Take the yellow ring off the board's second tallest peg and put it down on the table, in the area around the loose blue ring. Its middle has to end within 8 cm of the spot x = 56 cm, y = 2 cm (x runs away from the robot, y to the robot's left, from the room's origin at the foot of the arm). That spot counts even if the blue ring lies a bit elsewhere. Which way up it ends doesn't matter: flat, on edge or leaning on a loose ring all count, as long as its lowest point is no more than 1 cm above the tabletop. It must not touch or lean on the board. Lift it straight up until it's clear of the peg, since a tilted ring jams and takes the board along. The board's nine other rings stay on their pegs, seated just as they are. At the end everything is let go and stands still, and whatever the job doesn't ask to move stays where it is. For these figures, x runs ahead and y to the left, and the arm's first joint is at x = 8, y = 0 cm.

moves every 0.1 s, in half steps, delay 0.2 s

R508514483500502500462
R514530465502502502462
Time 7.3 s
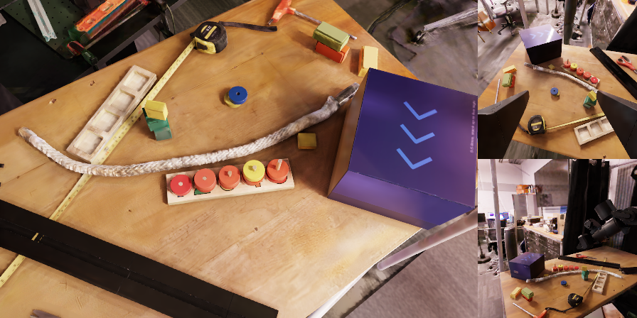C563 R475572372557561445431500428086

R525554441503504504477
R531566425503506504500
R535574416503506504508
R536574418504506502500
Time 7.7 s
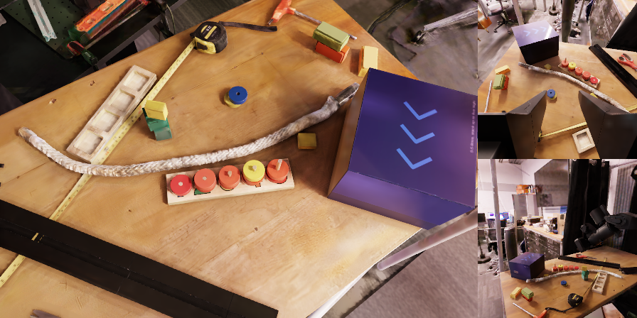C563 R478580364554563445429499430045

R538572418506504503500
R538572418505506505500
R538570418503506504500
R538570420502506502500
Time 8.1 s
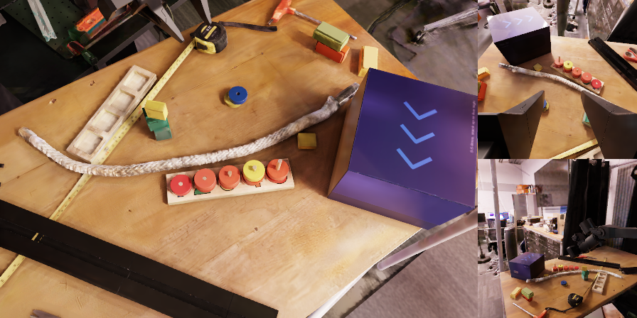C563 R486595347550567445426500432046

R540570420504506502500
R542570419503506504500
R541562430503504504500
R538552440502504502500
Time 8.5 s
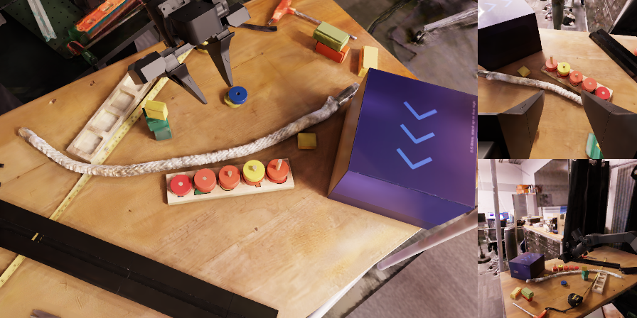C563 R493611332546570445424499435046

R527536457
R520526470502502500500
R510510485
R503502494
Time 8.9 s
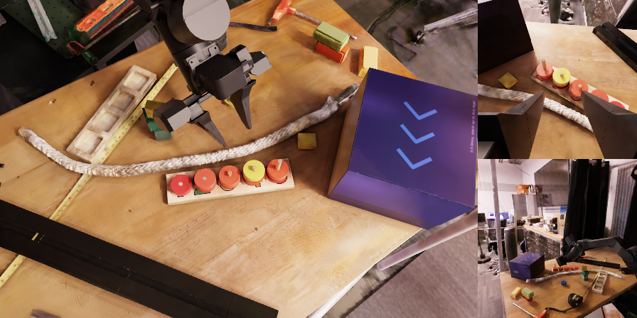C563 R500621321544572446423499436046

hold
hold
R507504489
R517510478
R522518470
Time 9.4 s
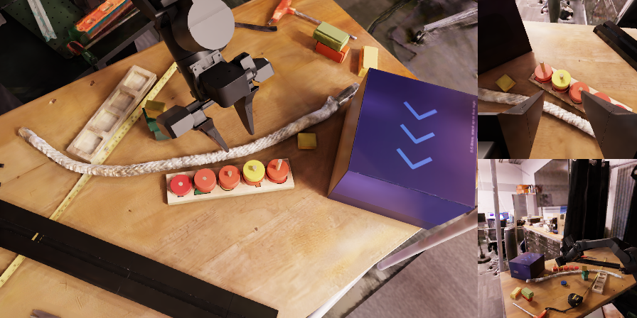C563 R501622320543572446422499437046

R524524469
R522524472
R517524478
R510520485
